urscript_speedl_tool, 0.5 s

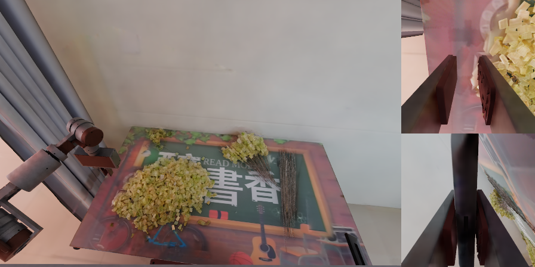R 576 820 77, 11 0 99, -57 82 6, 10. L -417 759 464, 0 100 0, 100 0 -8, 17. Base. Camera 884, 0 73 68, 100 0 0

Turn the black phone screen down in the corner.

speedl(in_tool([0.037, 0.049, -0.060, 0.00, 0.00, -1.10]), a=5) # right
rq_move(255) # right
speedl(in_tool([0.000, 0.000, 0.000, 0.00, 0.00, 0.00]), a=5) # left
rq_move(201) # left
set_base([0.000, 0.000, 0.000])
